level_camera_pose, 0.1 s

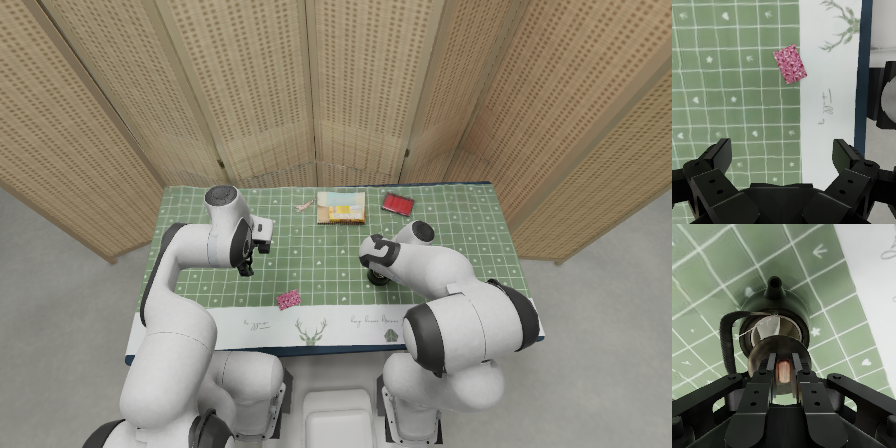R 169 1144 478, -22 97 9, -48 -3 -88, 11. L -247 943 417, 0 100 -2, -1 -2 -100, 85. Camera 1261, 0 87 49, 100 0 0
R542786369478597509452497412011 L438736354500600498499498400085

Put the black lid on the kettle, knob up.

R543785370477597513449500414000
